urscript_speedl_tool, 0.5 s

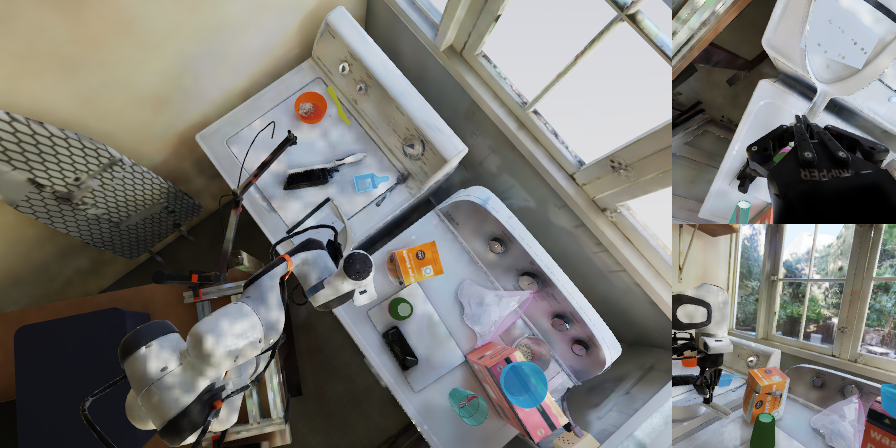R 56 1224 79, 1 100 -1, 41 0 91, 4. Camera 1345, 1 98 20, 100 -1 0

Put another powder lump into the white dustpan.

speedl(in_tool([0.097, 0.104, 0.001, 0.00, 0.00, -0.34]), a=5)
rq_move(255)
